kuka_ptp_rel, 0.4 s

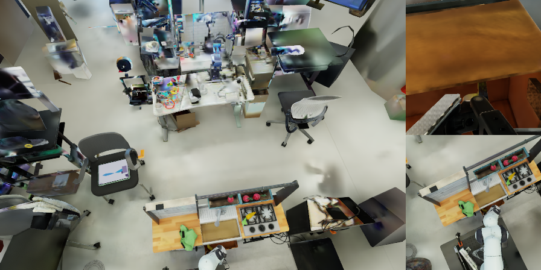R joints -21 100 -6 -73 132 151 -146, 439 -207 -245, 48 11 -87, 1 99 13, 39. Camera 420 -136 1851, 50 -5 -86, -9 -100 0

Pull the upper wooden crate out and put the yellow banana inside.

PTP_REL {A1 -0.75, A2 -2.27, A3 -1.18, A4 -1.41, A5 -4.25, A6 -1.82, A7 3.00}
GRIP(39.8)
